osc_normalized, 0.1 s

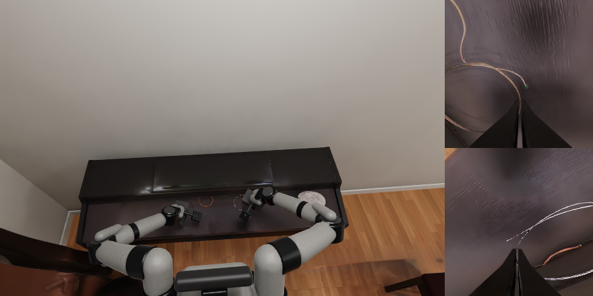R 403 -192 86, 11 0 -99, 58 82 6, 2. L 390 164 40, 15 -1 -99, -93 33 -14, 3. Camera -97 -18 1318, 57 -3 -82, -7 -100 -1

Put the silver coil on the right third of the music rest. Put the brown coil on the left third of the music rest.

[0.060, -0.009, 0.091, 0.007, 0.018, -0.063, 1.00, 0.032, 0.028, 0.142, 0.008, 0.029, 0.007, 1.00]
